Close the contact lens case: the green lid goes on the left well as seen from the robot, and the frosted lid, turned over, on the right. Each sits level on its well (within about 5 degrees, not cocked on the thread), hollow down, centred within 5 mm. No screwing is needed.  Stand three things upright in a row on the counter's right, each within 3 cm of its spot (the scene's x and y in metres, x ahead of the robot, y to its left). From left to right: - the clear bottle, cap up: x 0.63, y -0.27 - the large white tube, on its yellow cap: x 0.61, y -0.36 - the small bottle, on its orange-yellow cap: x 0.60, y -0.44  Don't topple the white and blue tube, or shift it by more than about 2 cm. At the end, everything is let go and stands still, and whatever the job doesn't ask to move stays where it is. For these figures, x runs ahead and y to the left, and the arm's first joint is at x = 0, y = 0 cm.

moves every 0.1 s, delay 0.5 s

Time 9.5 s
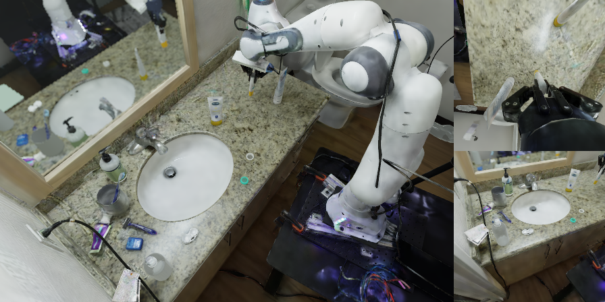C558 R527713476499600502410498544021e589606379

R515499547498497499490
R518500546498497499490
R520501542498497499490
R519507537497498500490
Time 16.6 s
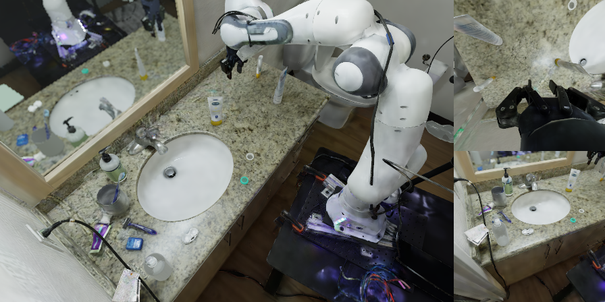C558 R506702468498600497428497431052e586609382

R484494480503474499500
R484495480503474499500
R485496482503475499500
R490497489503482498500
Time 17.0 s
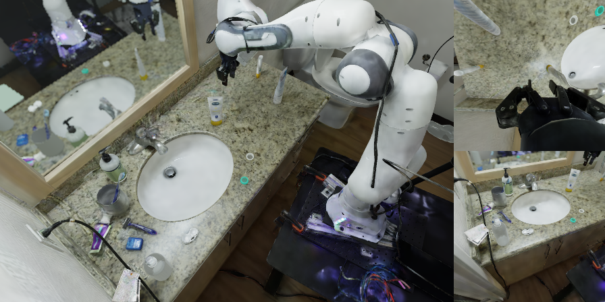C558 R500701457499600497453497412052e586607378

R491499493503488498500
R493500496503492499500
R494501498503495499500
R494501499503496499500
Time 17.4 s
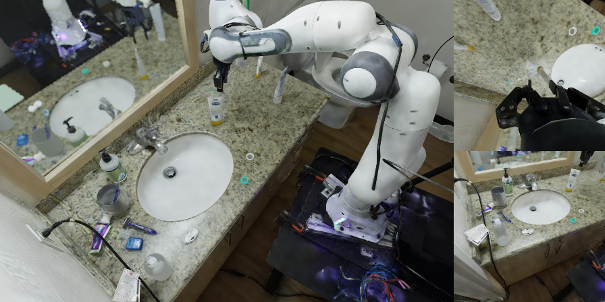C558 R494700449499600497475497403052e585606376

R495501501503497499500
R495500502503498499500
R495500503503498499500
R495500503503498499500
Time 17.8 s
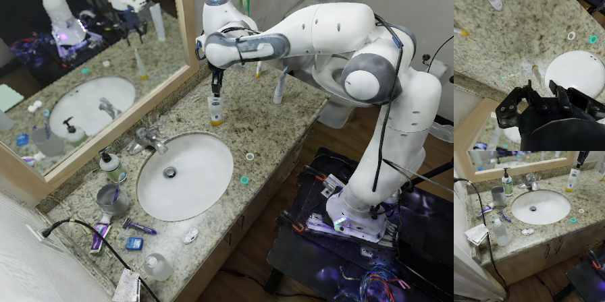C558 R491700443499600497488497401052e585606374

R495499504503498500500
R497499506503499500500
R498498508
R500498509
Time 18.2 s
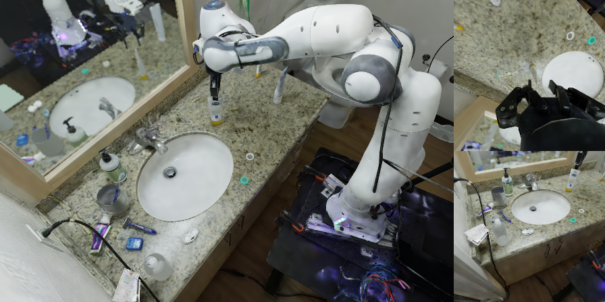C558 R489701440500600497492497400052e584606374

R500497510
R500497510
R500497510
R500497509
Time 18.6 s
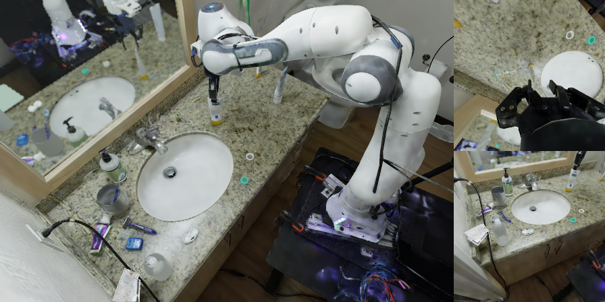C558 R488702439499600497493497400052e584605373

R500498507
R499498505
R498499503
R497499501
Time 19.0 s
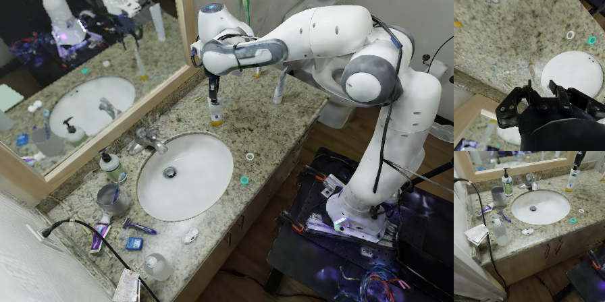C558 R488702439499600498494498400052e584605373

R498500500
hold
hold
hold
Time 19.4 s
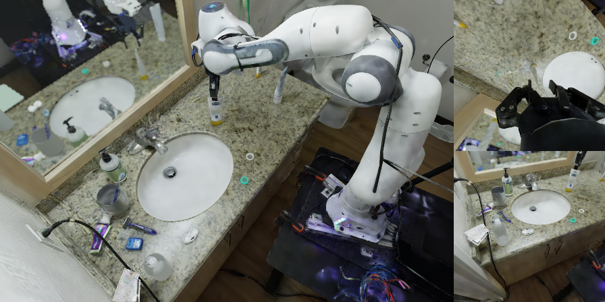C558 R488701441500600500494500400052e584605373

hold
hold
hold
hold
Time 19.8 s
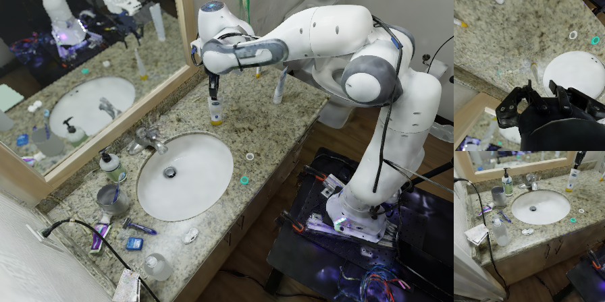C558 R488701441499600500494500400052e584605373

hold
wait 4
R501502500500495499500
R502504501500491499500
R502516502500487499500
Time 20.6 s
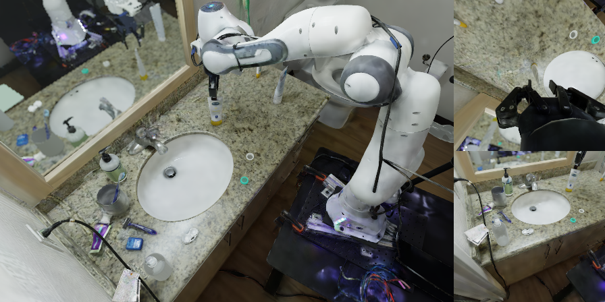C558 R488701441499600500493500400052e584606374

R502526502499485500500
R501524502499488500500
R500526502500491501500
R499525502501494502500
R499523502501495503500
R500521501501496503500
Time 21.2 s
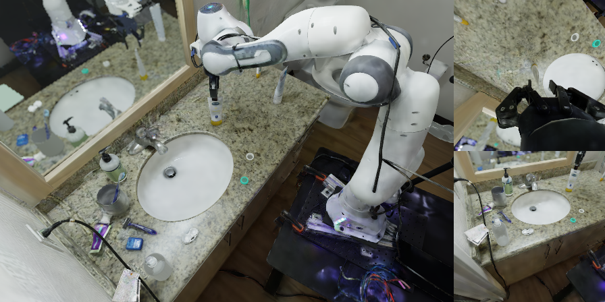C558 R488703441501600500499500400052e583606374

R501518501501497503500
R501515501501497503500
R501513501501497502500
R502512502501497502500
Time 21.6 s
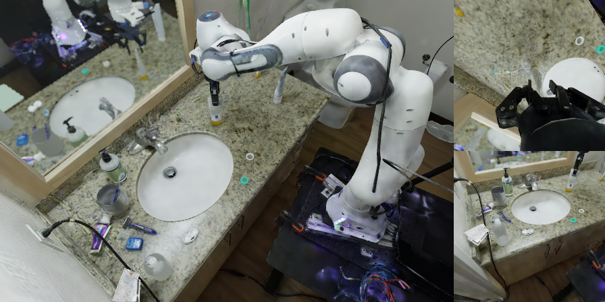C558 R488710441503600499505499400052e581608376

R502512502501497502500
R501512502501497503500
R501509502501497503500
R502506502502497503500
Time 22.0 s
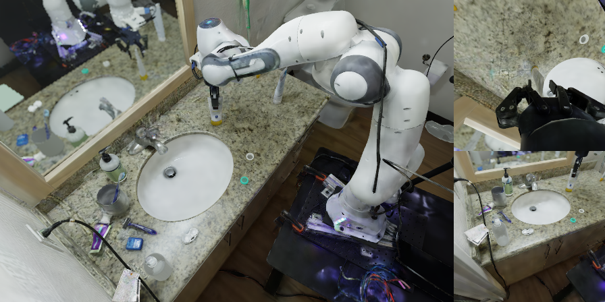C558 R488715441502600498506498400052e580609378

R502504502502497503500
R502502502501497502500
R503502501501498502500
R503502501501498502500
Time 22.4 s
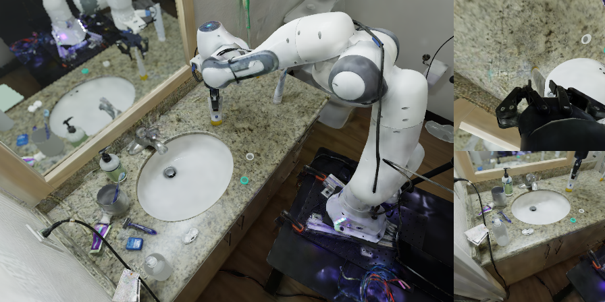C558 R488718441503600498506498400052e579610378

R503501501501498502500
R503500500
R503498499
R502497498
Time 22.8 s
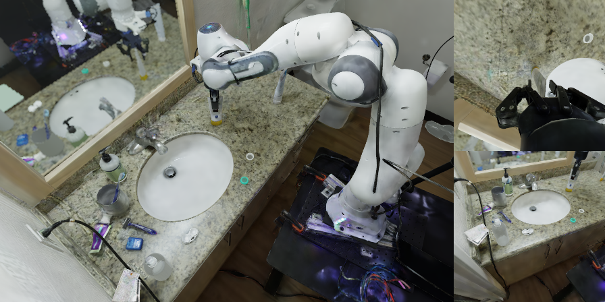C558 R488719441502600499506499400052e579610379

R501496497
R500497498
R499499498
hold
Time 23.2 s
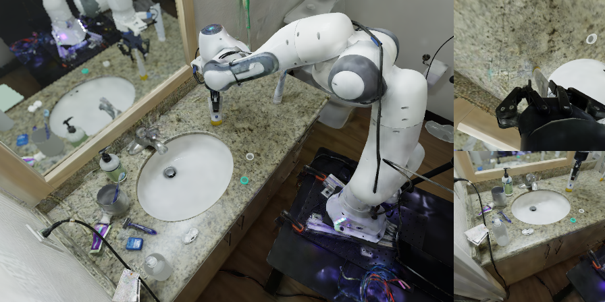C558 R488720442501600500508499400052e580610379

R499501499
hold
hold
hold
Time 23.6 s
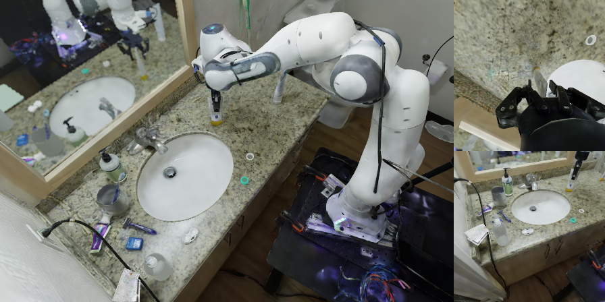C558 R489719442501600500509500400052e580609378

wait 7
R499501500500500500460
R499501500500500500460
R499501500500500500460
R499501500500500500460
R499501500500500500470
R499501500500500500480
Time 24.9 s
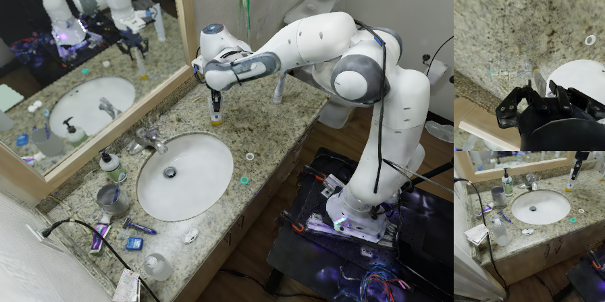C558 R489719442500600500509500400051e581609378

R499500500500500500489
R499500501500500500495
R499500501500500500495
R499500501500500500495
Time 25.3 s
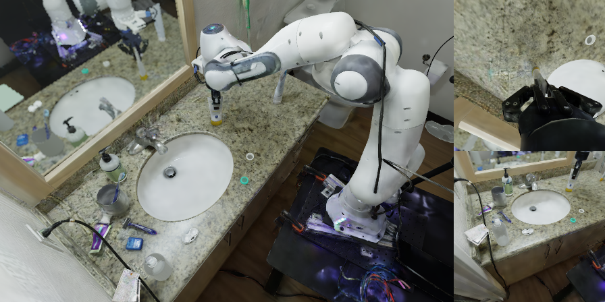C558 R489719442500600500509500400015e581609378

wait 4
R500490501
R500479502
R509471513
R519465524
R529470533
R535477538
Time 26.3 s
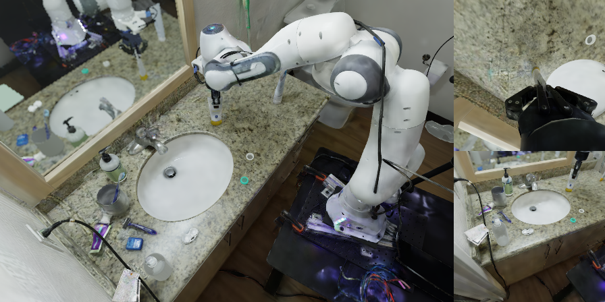C558 R489719442500600500509500400004e580609378

R535484536
R534490534
R532493534
R529494533
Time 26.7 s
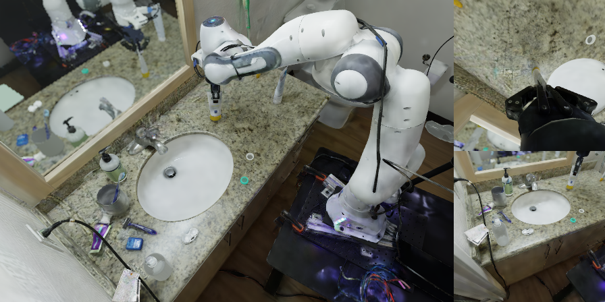C558 R489714446499600500508500400004e581609379

R529496535
R529497536
R527497535
R527497536
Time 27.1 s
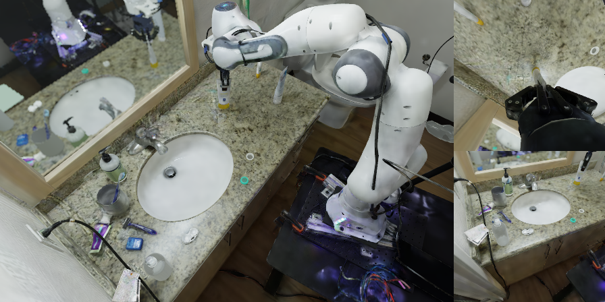C558 R498710459499600501507501400004e584609381

R527497537
R526497536
R527498537
R527499538
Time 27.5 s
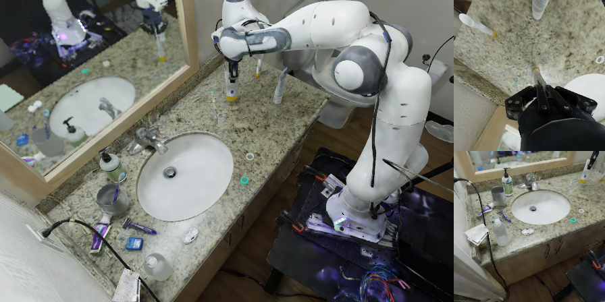C558 R508710471499600501507501400004e586611385

R526500537
R523506533
R519510527
R515513521
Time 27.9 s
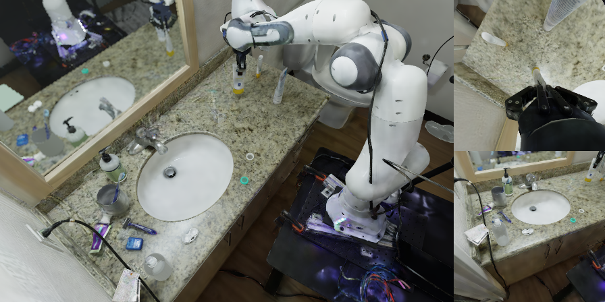C558 R514710481500600501507501400004e587613389

R511512517
R509509514
R507504510
R505503506
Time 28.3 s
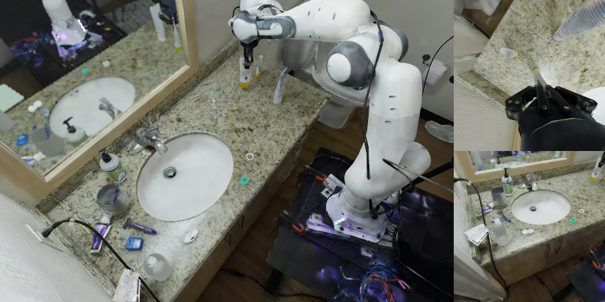C558 R522711492500600501507501400004e587617394

R503503503
R503504501
R503505501
R502503502
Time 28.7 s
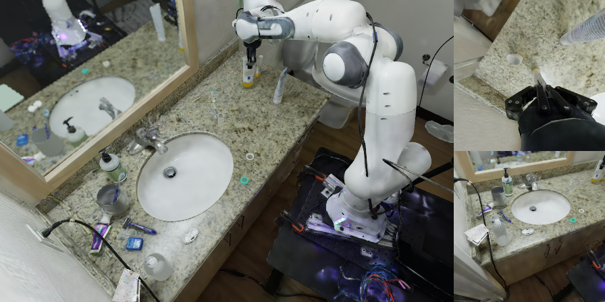C558 R525716497500600500508500400004e587620398

R502504502
R502504503
R502503503
R502503503
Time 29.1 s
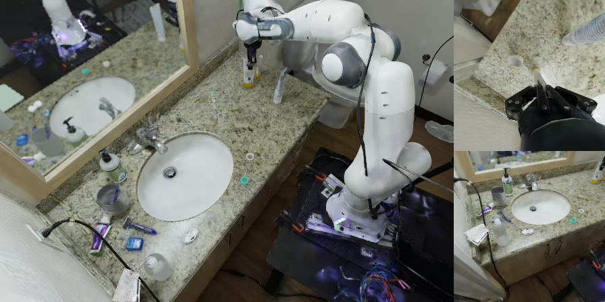C558 R526718498500600499508499400004e587622399

R502503503
R502503503
R502503503
R502503502
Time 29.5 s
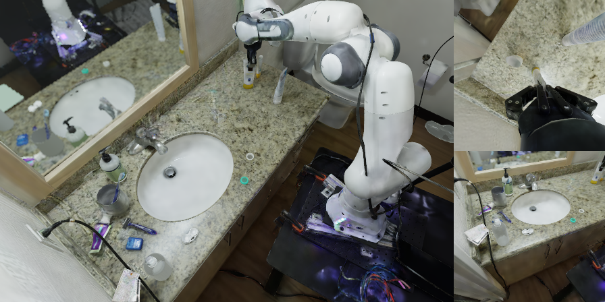C558 R526719498500600499508499400004e587622400

R502503501
R501503500
R501502499
R501502499
R501502499
R501502499
R501502499500500500540
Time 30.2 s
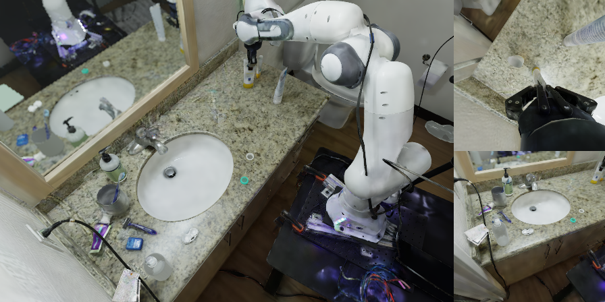C558 R526719499500600500508500400004e587622400

R501502499500500500540
R501502498500500500540
R500500498500500500537
R499496497500500500528
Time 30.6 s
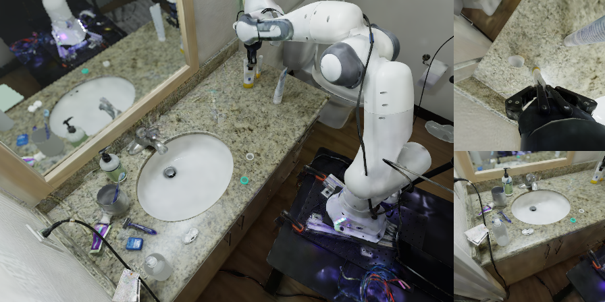C558 R526719499500600500509500400004e587622400

R499493498500500500518
R500493498500500500509
R500493498
R501494498
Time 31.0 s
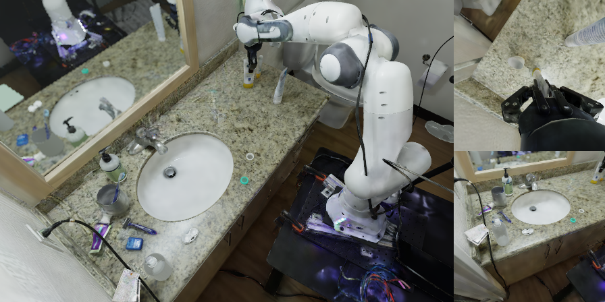C558 R527721499500600500509500400028e587623400

R501496498
R501499497
R502501497
R502502497
